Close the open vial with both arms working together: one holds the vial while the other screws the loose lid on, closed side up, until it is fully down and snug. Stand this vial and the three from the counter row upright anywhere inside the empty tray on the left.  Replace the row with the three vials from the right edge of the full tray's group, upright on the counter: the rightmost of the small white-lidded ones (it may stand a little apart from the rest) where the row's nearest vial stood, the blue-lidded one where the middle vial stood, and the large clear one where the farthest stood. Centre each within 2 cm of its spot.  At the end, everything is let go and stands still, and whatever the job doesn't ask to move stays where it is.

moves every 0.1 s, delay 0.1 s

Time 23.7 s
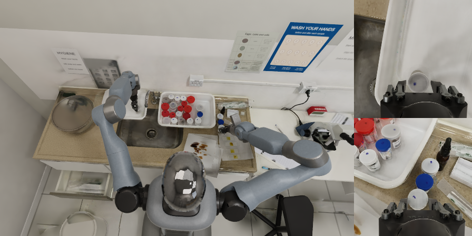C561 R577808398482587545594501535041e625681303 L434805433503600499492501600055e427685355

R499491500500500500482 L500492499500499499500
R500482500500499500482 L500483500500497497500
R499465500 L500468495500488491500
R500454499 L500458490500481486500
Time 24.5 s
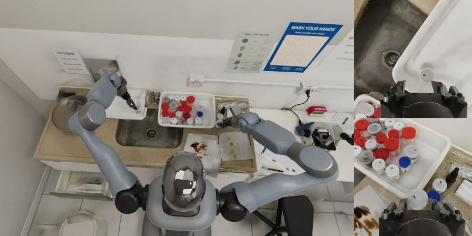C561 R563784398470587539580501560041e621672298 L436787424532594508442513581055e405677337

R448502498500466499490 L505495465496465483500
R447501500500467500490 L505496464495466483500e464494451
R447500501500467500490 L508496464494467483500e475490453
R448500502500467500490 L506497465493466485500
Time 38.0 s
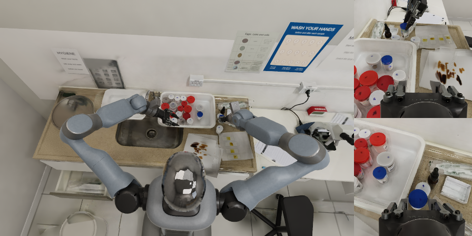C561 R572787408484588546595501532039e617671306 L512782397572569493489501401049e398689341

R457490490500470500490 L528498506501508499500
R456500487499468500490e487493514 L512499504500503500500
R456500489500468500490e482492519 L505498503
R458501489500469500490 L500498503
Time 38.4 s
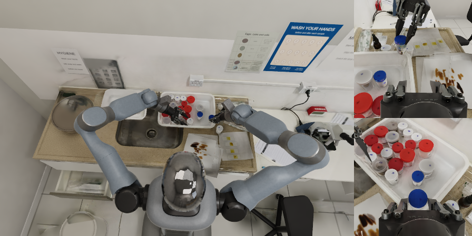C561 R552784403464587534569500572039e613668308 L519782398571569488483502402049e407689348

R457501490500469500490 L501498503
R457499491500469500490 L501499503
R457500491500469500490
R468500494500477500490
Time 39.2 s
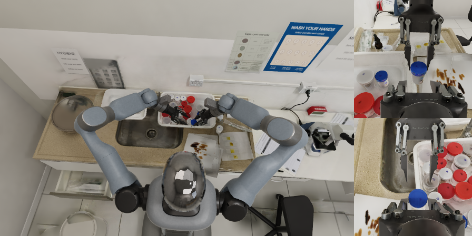C561 R527784397451587507516501599039e602669323 L519782399572569489483502401049e407689348

hold
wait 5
L504504499
L508508498
L516517495
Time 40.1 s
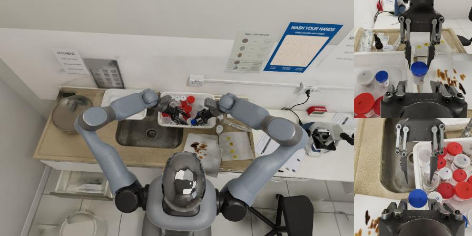C561 R527784397451587507516501599039e603669323 L521784399572569489483502401049e409690349

L522524494
L518521493
L512513496
L507506500
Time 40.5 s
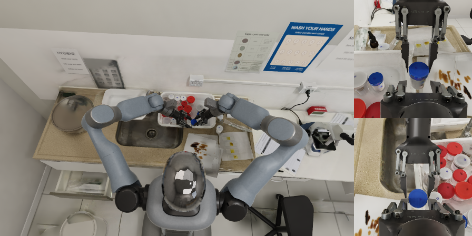C561 R527784397451587507516501599039e603669323 L528791397572569489483502401049e413693353

L504504499
L501502500500500500464
L501501500500500500464
L501500500500500500475
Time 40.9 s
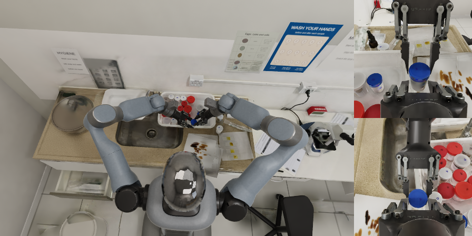C561 R527784397451587507516501599039e603669323 L529792397572569489483502401032e414694354

L500500500500500500483
R500500500500500500514 L500500500500500500483
R500499500500500500510 L500500500500500500483
R500499500500500500507
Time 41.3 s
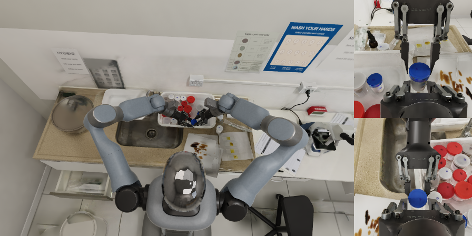C561 R527784397451587507516501599047e603669322 L529792397572569489483502401032e414694354

hold
R505493501500501500500 L491500500
R511486501500503500500 L482500501
R519494513501517500500 L460500502500498500490
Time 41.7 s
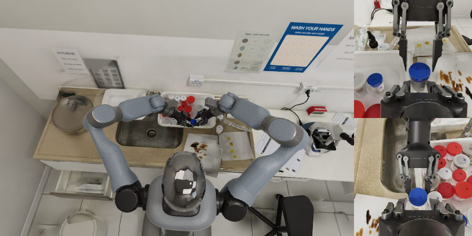C561 R529781397451587508517501598048e604669321 L526792397572569489483502401032e410694351

R524507523500530499500 L444501501500495501490
R525517521499533499500 L434500500500487501490e444504460
R523517522499533500500e510508498 L434498496499482500490e437509448
R523519522499533500500 L437498492499481499490
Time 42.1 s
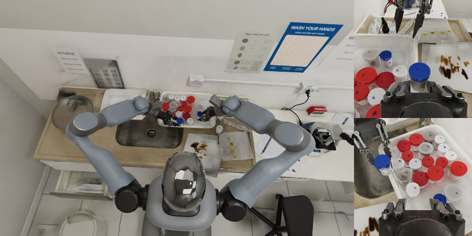C561 R540785409461587530562500579048e607670318 L500791399572569503501503400032e393695338

R521519523499533500500 L441499492500481499490
R511519516499521500500 L459499492500486500490
R502519510499510499500e486501516 L476499493499492500490
R500511507500504499500e488498510 L491498495
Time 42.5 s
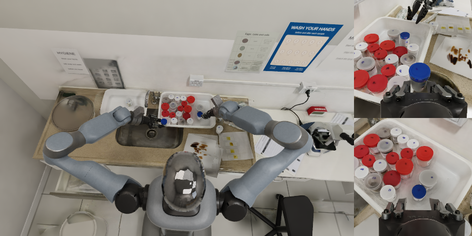C561 R546792416473587540584502554048e607672321 L481791398571569518522503402032e377699320

R502504503 L496501498
R503501501 L500501498
hold
hold
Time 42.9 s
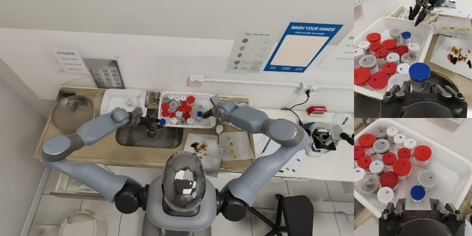C561 R546793417474587541585501553048e605673324 L480791397570569518523502403032e374700316

hold
L500501499
L500501499
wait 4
R498506503 L491500501500497500490
R496512506 L483500502500494500490
R493524510 L465500505500488500490
R489531515 L451499506500483500490
R491527512 L442500510500479499490
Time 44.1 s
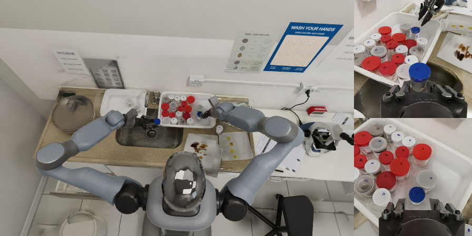C561 R544802421474587541585500553048e602676329 L465791400565570530539502408032e369708305

R494518509 L441498512501477499490
R496509507 L441499520501477499490
R497505503 L444498525501478498490
R498501502500500501472 L444500535501478500490
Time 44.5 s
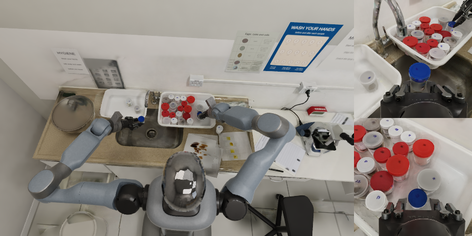C561 R543807424474588541585500553048e600680334 L440792406553569550567502426032e363722288

R498500501500500501472 L447501542501479500490
R498500500500500500481 L452504548500481500490
R498500500500500500482 L455508552499482500490
R497492500500500501482 L458509555499483501490
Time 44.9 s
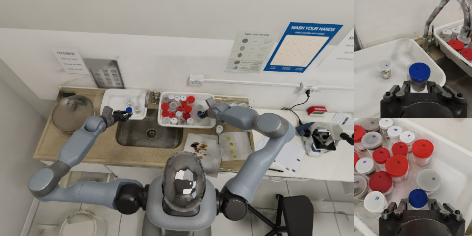C561 R543807424474587541585500553039e600679334 L421793426537568563585501448032e365717294

R498484499500500501482 L461510557500484501490e516470550
R499466500 L464509555500485502490e517483547
R499454499 L467507552500486501490
R517456493501508500490 L476504537500490500490
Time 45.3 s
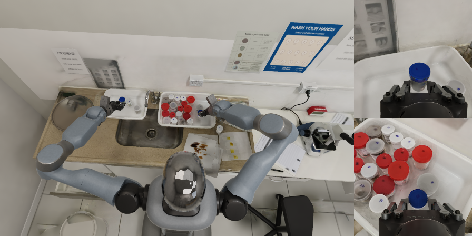C561 R543795424474587541585501553039e602675328 L408796447522569569595502468032e371706312

R537468483501517500490 L482502524500493501490
R553490472499523500490 L491500512501497500490
R558502469499526500490e522492466 L498498505
R556507469499525500490e520497469
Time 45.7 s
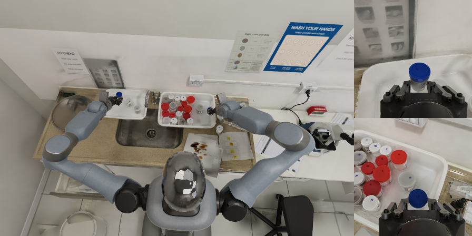C561 R563788416488587548597501522039e609670315 L403797453518569570596502473032e374705318

R552505471499523500490
R536504479499516500490
R522503486499510500490
R510501493500504500490e509506493
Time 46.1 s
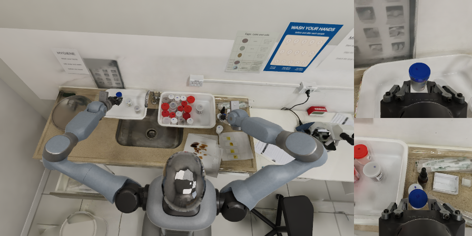C561 R580789408501587549600501497039e615669307 L403797453518568571596502473032e374705318

R504501497e508506496
R498501498
R498501498
R499501498
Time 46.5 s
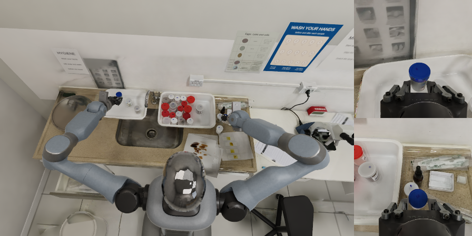C561 R581789407501587549600500497039e617671306 L403797453518568571596502473032e374705319

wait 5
R500509499 L500508500
R500517498 L500516501
R499530497 L500531499
R500538499 L500539500
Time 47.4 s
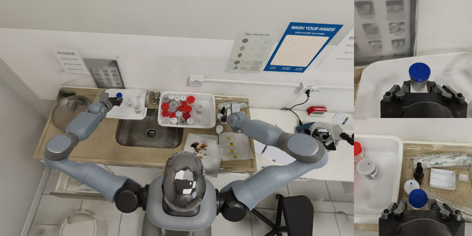C561 R580795407501587550600500497039e617673308 L403803454519567571596502473032e375707321

R500534498e504519517 L500535498
R502524500e505516511 L500523499
R501514502 L500513500
R501510502 L501510500
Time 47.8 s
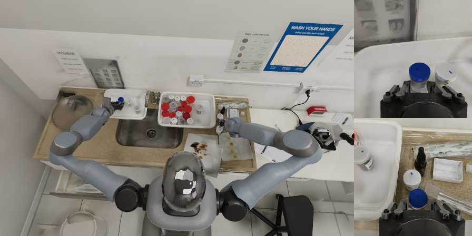C561 R580807406501587548600500497039e618679314 L403814453518568571596502473032e377710325

R500504502500501500514 L501505501499500501519
R500500502500500500509 L501501500499500501519
R501498502501500500506 L501500500500500500515
R501499502 L500500499500500500505
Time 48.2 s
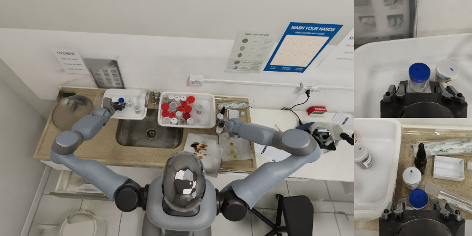C561 R580808406501587549600500497047e618679314 L403814454518569571596503473049e377710325

R501493497 L499495493
R500487493 L498490488
R500476494500493500500 L494476476
R500468495500486500500 L493466465
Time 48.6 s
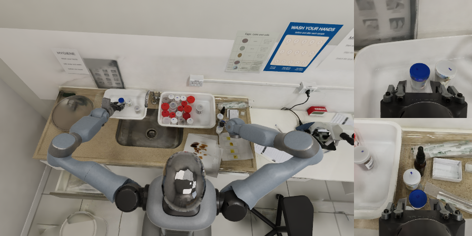C561 R580803404499588548600500502047e619678310 L401810448517569570596503473049e373710317

R501472510500479500500 L495457466
R500482522500472500500 L500454469e480521443
R508489524501479500500e500502502 L501464480e487521459
R509494518501488500500 L503475489
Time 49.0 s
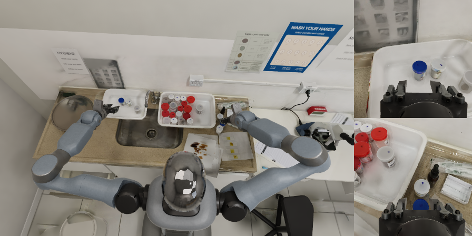C561 R578794410482587545593501536047e621676305 L397794436517569570596503473049e366714299

R505498508500494500500 L503488495
R504500503 L502495499
R502500501 L502499500
hold
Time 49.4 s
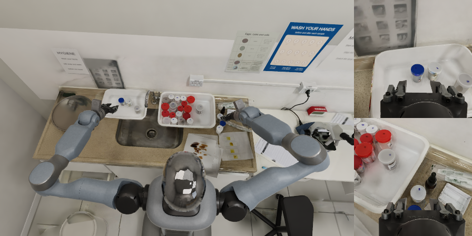C561 R579793412479587544591501541047e621677306 L398791435518569570596503473049e364717294

hold
R500507503 L507499494500502500500
R499513506 L513497488500505500500
R495523512 L527494474500511499500
R493530519e486509533 L537491463500516499500
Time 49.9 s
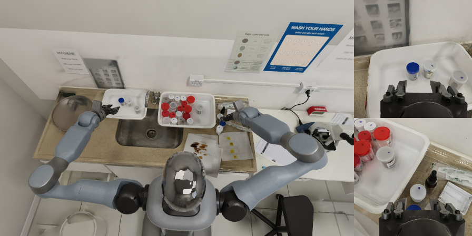C561 R578799414479587544591501541047e620678310 L403790429523569568594503465049e364722289

R495528515e487508529 L547490458500519499500
R497519511 L552488458501520499500
R498509508 L557488461501522499500
R498504505 L560490464500522499500
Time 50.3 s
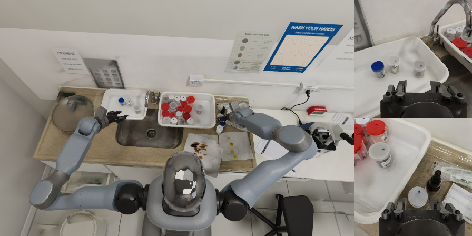C561 R577808419480588544591501541047e616681319 L423786412543569558579502439049e363730281

R498500504501500500476 L562492471500522500500
R498499502500500500476 L564495475500523500500
R498499502500500500483 L565498481500523500500
R499499502501500500483 L565501486499522500500
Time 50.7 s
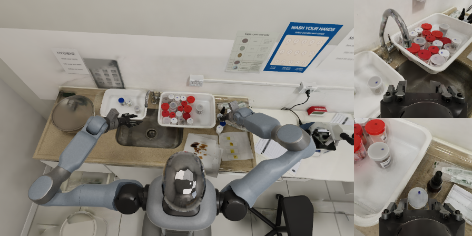C561 R577808419480588544591501541041e616681319 L451783403560568542555503417049e365721290

R499490502501500500483 L565502492499521501500
R499482501 L563503496499520501500e522460562
R499465501 L563503497499520501500e528471563
R498453500 L564501499500521500500
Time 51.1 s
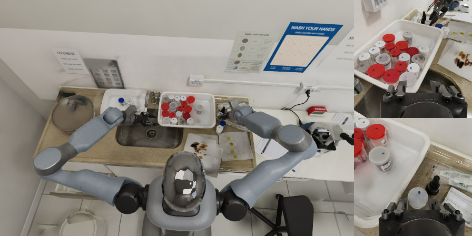C561 R577801419480588544591500541041e616678316 L479782400570568521527502404049e373704314

R483450494501491501490 L563501500500521500500
R468456486500481501490 L563500501500520501500
R454477477500473500490e487481496 L559500502500518501500
R444491475501468500490e483486507 L556499502500517500500
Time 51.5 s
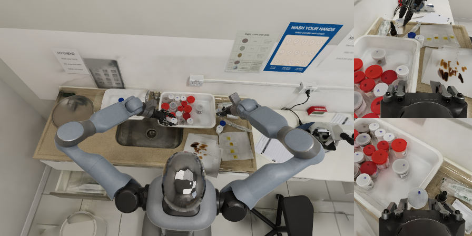C561 R564784415469587539578500562041e614671312 L507782398572569499496503400049e390697337

R441502468499466499490 L538500504500512500500
R441501470500466500490 L524500504500507500500e521506519
R442500472500467501490 L509500505e508506508
R446501473499468500490 L503501502
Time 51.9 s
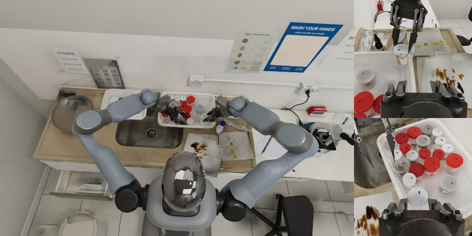C561 R539785402455587518539501592041e607668317 L519782398572569489483502401049e401696347

R462500483500478500490
R475499491501486500490e495505511
R490500496500494500490e501506505
R495498500
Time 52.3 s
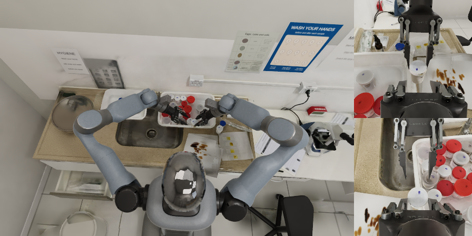C561 R527785396452588507515501599040e602669322 L519782398572569489483502401049e402697348

hold
hold
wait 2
L504504499
L509509498
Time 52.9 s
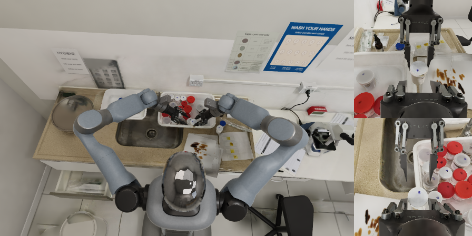C561 R527785397452587507516501599040e602669322 L520782399572569490483502401049e403698349

L518518496
L524524494500500499500
L520520494
L514513495
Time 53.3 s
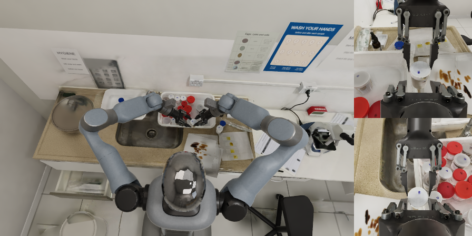C561 R527785397452587507516501599040e603669322 L527791397572569490483502401049e407700352

L509506498
L505503499
L502500501500500499466
L502499500500500499466
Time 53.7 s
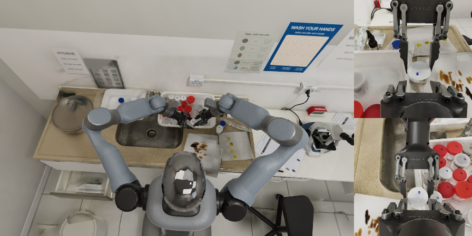C561 R527785397452587507516501599040e603669322 L530793396572568489483502401040e409702354

L501500500500500500476
L501500500500500500482
R500500500501500500522 L501500500500500500482
R500500500501500500522 L501499500500500500482
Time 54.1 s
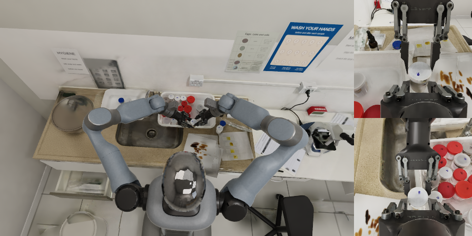C561 R527785397452587507516501599043e603669322 L530793396572568489483502401035e409702354

R500500499500499500517
R500500499500499500505
R504493501 L491500500
R509487501500501500500 L482500501
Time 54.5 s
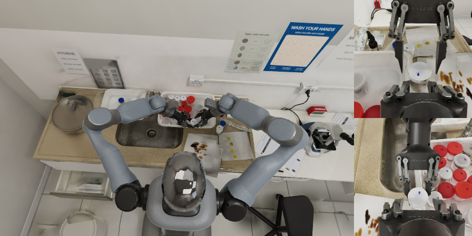C561 R527784396452587507515501599061e603669322 L529793396572568489483502401035e406702352

R519493521500513500500 L460500503500498500490
R527504538500525500500 L444500502500495500490
R531513548500530499500 L434499502500487500490
R531516550500532500500 L433498497499482500490e442509445
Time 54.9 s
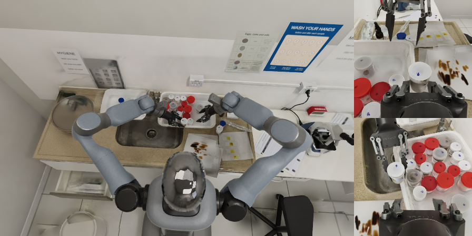C561 R537783410456587521544500590061e605670322 L508792399573568497493503400035e393703341

R529516549500530500500e501516514 L436498493499481500490e445514439
R525516546499528500500 L442496493500481500490
R513515532500517500500 L460496494500487500490
R502515517500506499500 L476498494500492500490
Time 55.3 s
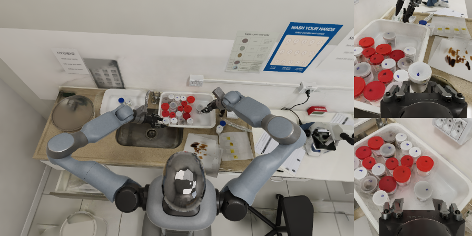C561 R547790428467587536574501567061e604675327 L483791398571568516520502402035e375707321

R499508507e491500508 L490499497500496500490
R499502503e493497503 L497500498
hold
hold
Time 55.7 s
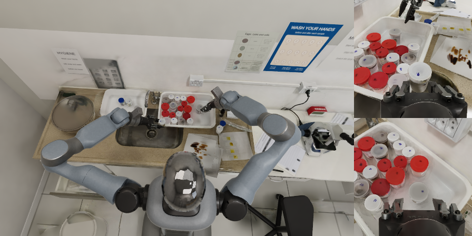C561 R547792429468587536575500566061e602676330 L480791398571568518523502403035e372708315

hold
R499505503 L490501500500497500490
R497511506 L481501501500494500490
R492524510 L460501505500486500490
R489531515 L445500508500480500490
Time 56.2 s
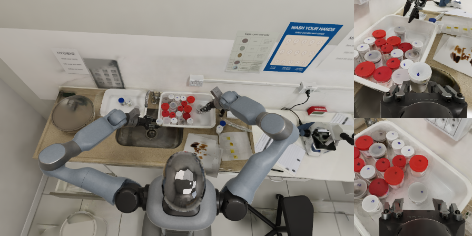C561 R546797432468587537575500566061e600679333 L471791399568569526533502406035e369713307

R490527512 L436501511500477500490
R494518510 L435500513500477500490
R496509507 L435501521501476500490
R497505504 L437500528501476500490
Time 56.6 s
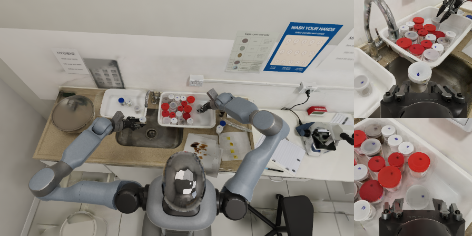C561 R543805435468588536575501566061e596684339 L443792405555569547564502423035e363722289

R498502502501500501473e494498502 L439500536500476500490
R498500501501500501473e494496501 L440502542501477500490
R501501499500500499481 L445504548501479500490
R499501498499500499482 L448508551500479500490
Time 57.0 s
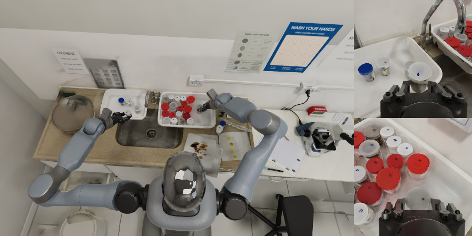C561 R542806436467587537576500566052e595683339 L419792421537568564586502449035e364723288

R499494498499500500482 L449508554499480501490
R500486499500500500482 L450509554499480501490
R500468500 L451508553500481502490
R500456499 L454510549500482502490
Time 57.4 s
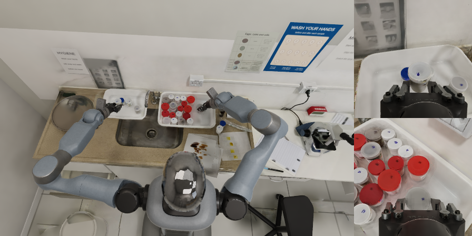C561 R542800436468587536576500566052e596680336 L400795443517568571597502475035e367715304

R515457493500502500490 L465506536500487501490
R530465485500504500490 L476502524500492501490
R548486475500506500490 L486501512500495500490
R554501470500507500490 L496500504
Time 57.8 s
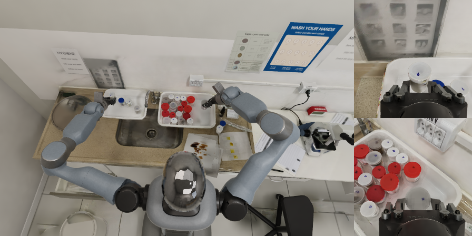C561 R554785431470587539579500562052e602673326 L391797454507569572599502488035e371711314

R554509468499507500490e525494468 L498499501
R547505472499506501490e520494470
R533502480499505500490
R522502487500503500490
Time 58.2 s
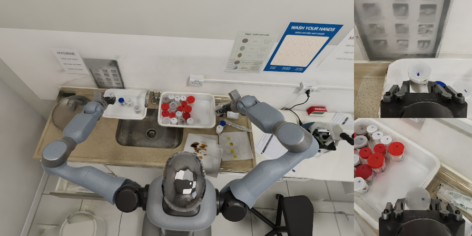C561 R574788421473587541584500554052e611671315 L390797454507569572599502489035e371711315

R508501494
R503501497
R498500499
hold
